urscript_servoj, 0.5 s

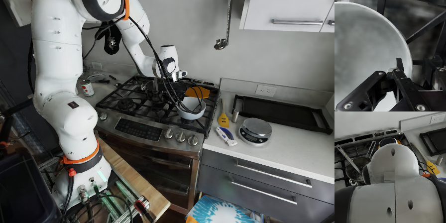R joints 6 17 -2 -130 -12 151 -19, 554 18 102, 7 -12 -99, -52 85 -14, 35. Camera -77 -520 656, 58 56 -59, 68 -73 -2
servoj([0.1004, 0.2961, -0.0404, -2.2633, -0.2019, 2.6326, -0.3279])
rq_move(155)

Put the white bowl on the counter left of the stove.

servoj([0.1106, 0.3146, -0.0519, -2.2425, -0.2000, 2.6311, -0.3244])
rq_move(255)
